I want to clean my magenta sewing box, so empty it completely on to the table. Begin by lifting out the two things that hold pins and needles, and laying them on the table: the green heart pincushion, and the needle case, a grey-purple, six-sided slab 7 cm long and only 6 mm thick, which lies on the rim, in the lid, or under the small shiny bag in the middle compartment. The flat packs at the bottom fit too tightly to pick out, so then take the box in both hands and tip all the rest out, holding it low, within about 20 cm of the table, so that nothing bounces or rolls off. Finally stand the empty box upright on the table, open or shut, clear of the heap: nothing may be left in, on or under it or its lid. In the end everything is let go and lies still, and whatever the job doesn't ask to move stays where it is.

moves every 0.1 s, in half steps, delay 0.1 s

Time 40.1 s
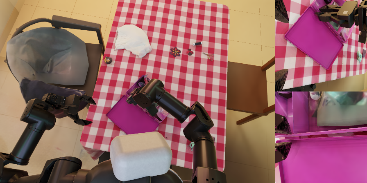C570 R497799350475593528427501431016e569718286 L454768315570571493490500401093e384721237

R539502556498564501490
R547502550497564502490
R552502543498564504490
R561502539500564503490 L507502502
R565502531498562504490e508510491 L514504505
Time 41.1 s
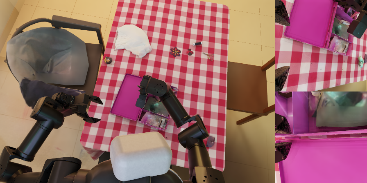C570 R530799370515593534408500540016e566727280 L464773320569572495494499400080e387724243

R596504481500562503490e533518477 L582524524501498502486
R596504471501562502490e537516479 L582524524501498502481
R599504464500560497490 L582526527500496503486
R592504452500560500490 L584528526500496503481
R594504445498562501490 L584528526501496502487
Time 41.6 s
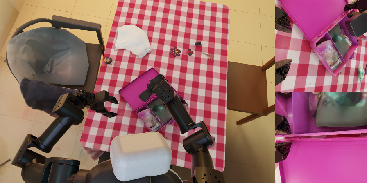C570 R555799363531593521445500584016e573733273 L484781327567575498498499400054e398732254

R584504442498556501490 L581528526501496502482
R574504442500552503490e534510476 L578526525500496503487
R558504447501542502490e535504480 L568522523500496503485
R548504455499530498490 L560518519501496502490
R527504469499518498490 L540512512500498500491
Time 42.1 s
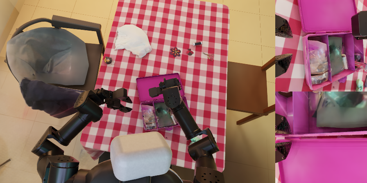C570 R574799350536593505488499599016e578736267 L502788333565576502503500400031e412739263

R520504480500514500490 L526508508500500500495
R511502489500508500490 L509504508
R508502494e511496501 L504500502
R505502496e510494503
R504502499
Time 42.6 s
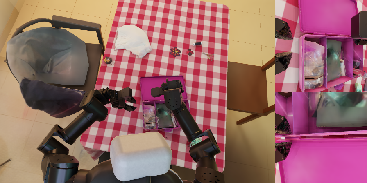C570 R576799347537593502496499600016e580737265 L507790334565576502503500400025e416740266

R503502498
R503502498
R503502498
R503502498
R503502498500500500514 L501500502
R503502498500500500514 L503504500
R494502499497498510512 L506512501
R484500502498496520505 L509520498498498501500
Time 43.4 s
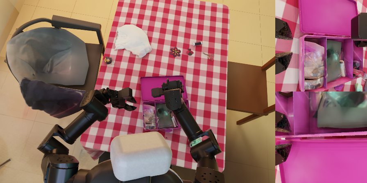C570 R577799346536593502496500600025e582736265 L507790334565576502503500400025e417740266

R485496504500496538500e545488490 L512530496
R490492500499498554500e561484483 L515534493
R503492500498500560500 L515540493499498498500
R501494504498502562500 L515540493
R505496506497504558500 L514534492
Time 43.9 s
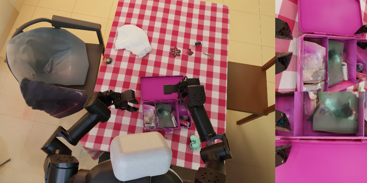C570 R573799346493600499492500600028e592734262 L511797334565576504505501400025e420742265

R506498505499504554500 L514526495
R504500505500504538500e526478508 L513520497
R506504505498504524500e521478511 L513516497
R502504503500500510500 L512510499
R501504502 L510506500
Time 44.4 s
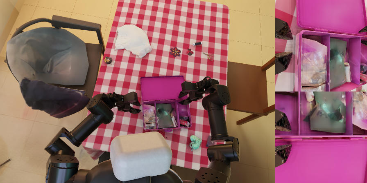C570 R574799346458591498494499600028e598730262 L514802333565576503505500400025e423743264

R500504500500500500473 L507504502
R500504500500500500473 L507502502
R500504497497500500482e512490503 L508500501
R500502497499500498486e514488502 L507500499
R495502496500498497486 L512498499
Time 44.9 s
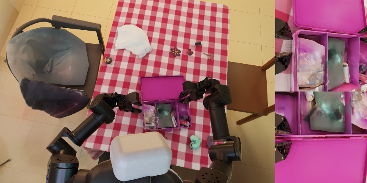C570 R574799347456590499495499600016e599729263 L516803334565576503505500400025e424744265

R488504497499498498486 L520496497
R480504498 L525492496
R475502497 L531490494
R474502495 L529490492
R474504495e503500498 L527488492
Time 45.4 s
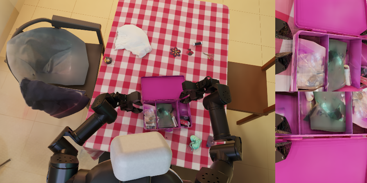C570 R574799347459591499496500600016e600728262 L516803334563578504507500400025e426744265

R474504495e503498498 L525488490
R474502495 L525488490
R474502495 L525488490
R474502495 L525488490
R474502495 L525488490
R474502495 L525488490
R474494495 L525478490
R474484495 L527470492
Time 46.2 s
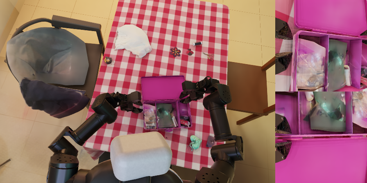C570 R575799347459591499496500600016e601728262 L517803335563578504507500400025e426744266

R476458498506496505490 L531446494506504495500
R480436503512496506490 L533426500512502496500
R482434504512496506490 L536424500514504495500
R482442504512494506490e531484484 L537432499514506495500
R487442503522498506490e540486461 L541438506522510493500
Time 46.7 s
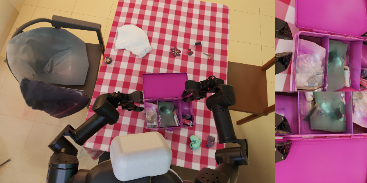C570 R577789347459591504497494600016e606727257 L518793335561578509508505400025e426743267

R494438502531500504490 L544440511531514494500
R504430499541504504490 L555432518541518494500
R514420499548508503490 L564424524549520495500
R518420496550508502490 L567422524552520495500
R516426495550506502490 L566426522551522493500
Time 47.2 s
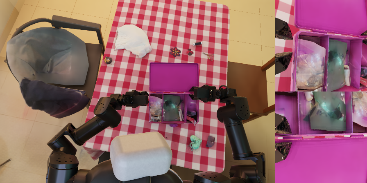C570 R585772349462584538505460592016e617724239 L526779344563571530500539408025e424742268

R512436496550504502490 L563436519551518493500
R508444497551502501490 L559444517552514495500
R504458495550496499490 L555460508551512493500
R499466496550494499490 L551468503549510492500
R494476495549494498490 L546478500548508493500
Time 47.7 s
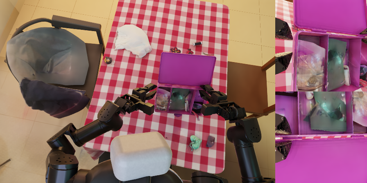C570 R594757351468557575507422562016e620723217 L536766353568549555495577437025e423742268

R494480495549494498490 L544484498551506493500
R488486494544494498490 L539488495543506494500e511512481
R484490495539494498490 L534494491536508495500
R480488498540494499490 L531490494538508493500
R478490497542494498490 L528492493539508495500
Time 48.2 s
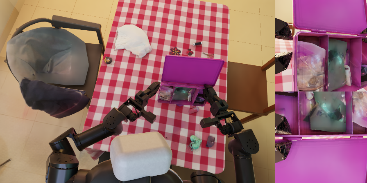C570 R598752352469523592502403525016e613728208 L540762358569520569497597475024e424744265

R476494496542494498490 L526494495539506495500
R476492498544494498490 L526492498542506495500
R474492500544494498490 L524490499543506494500
R474492500542494498490 L523492500542506495500
R474492500543494497490 L523492500543506497500
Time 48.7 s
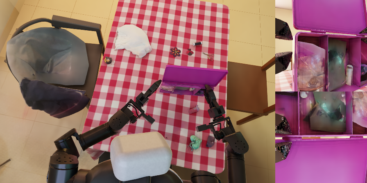C570 R598750351469487594497401485016e607735210 L541759362570489570501599515024e430745266

R473492501543494497490 L523488500543506497500
R473494501540494499490 L523490500539504498500
R474494502539494498490 L522490498538504496500
R473492508529494498490 L521492501526504498500
R474490515517494499490 L521492504516504501500
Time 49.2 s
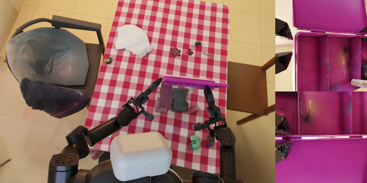C570 R599749351468455583493413451016e602740222 L542756364569462561504587550024e441744271

R474478522516494501490 L523478510514506499500
R476472531516494501490 L523472520514504499500
R476470531514494499490 L525474519512504499500
R475474527512494499490 L524476514510506500500
R474484515507494499490 L521488501504506499500
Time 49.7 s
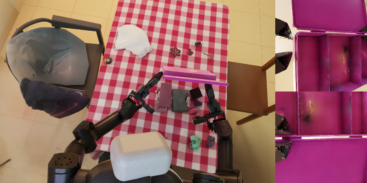C570 R599744356467446577491420440016e601740232 L542751371569454556505580560024e449741277

R473492508503494500490 L521496491
R473496501501492502490 L520500487
R473496501501492502490 L519500485
R473496501501494502490 L519498485
R473496501503494500490 L519498485
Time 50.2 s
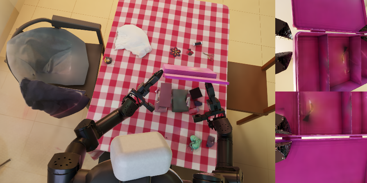C570 R599743358467445577491421439016e601740235 L543750372569453555505579562024e451740278

R473494501503494500490 L519498485
R471496502501494502490 L519500485
R471496502501494502490 L519500485
R473496501501492502490 L519500485
R473494501501492502490 L521498484
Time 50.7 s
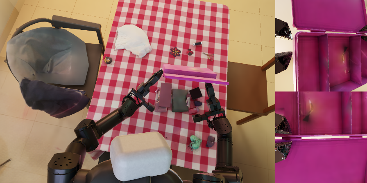C570 R599743358467445576491421439016e600740235 L543750372569453555505579561024e451740278

R473494501501494502490 L521498484
R473494501503494500490 L519498485
R472494499503494500490 L519498485
R473494501500494500490 L519500485
R473496501500494500490 L519500485
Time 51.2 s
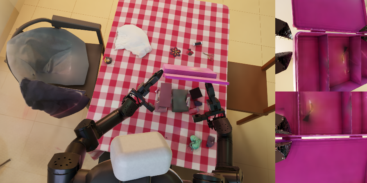C570 R599743358467445577491421439016e600740235 L543750372569453555505579561024e451740278

R473494501503492500490 L521498484
R473494501503492500490 L521498484
R473494501501494502490 L521498484
R472496499501494502490 L521498484
R472494499503494500490 L521498484
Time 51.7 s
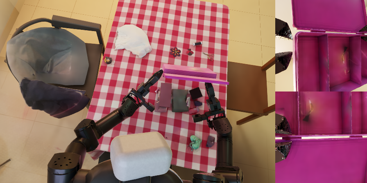C570 R599743358467445577491421439016e601740235 L543750373569453555505579561024e451740278

R473494501503494500490 L521498484
R473496501501492502490 L521498484
R473496501501492502490 L521498484
R473494501501494502490 L521498484
R472494499503494500490 L521498484
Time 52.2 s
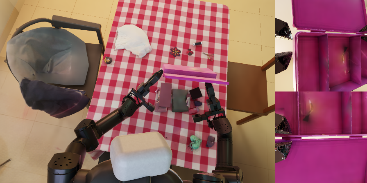C570 R599743358467445577491421439016e600740235 L543750373569453555505579561024e451740278

R472494499503494500490 L521498484
R473494501500494500490 L521498484
R473496501500492500490 L519500485
R473494501503492500490 L521500484
R473496501503494500490 L521500484
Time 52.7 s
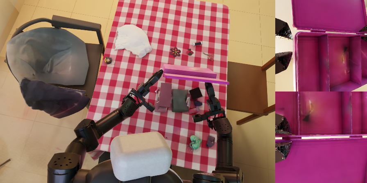C570 R599743358467445577491421439016e601740235 L543750372569453555505579561024e451740278

R472496499501494502490 L519500485
R472496499501494502490 L519500485
R473494501501494502490 L519498485
R473494501503492500490 L519498485
R473494501503492500490 L521498484
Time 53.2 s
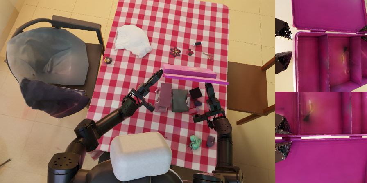C570 R599743358467445577491421439016e601740235 L543750372569453555505579561024e451740278

R473496501500494500490 L519500485
R472496499500494500490 L519500485
R472494499503494500490 L519500485
R473494501503494500490 L521498484
R473496501501492502490 L521498484
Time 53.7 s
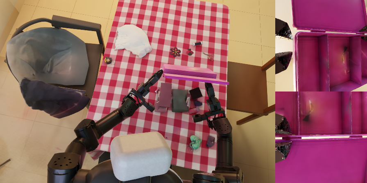C570 R599743358467445576491421439016e601740235 L543750372569453555505579561024e451740278

R473496501501492502490 L521498484
R473494501501494502490 L519498485
R472496499501494502490 L519500485
R472494499503494500490 L519500485
R473494501503494500490 L519500485
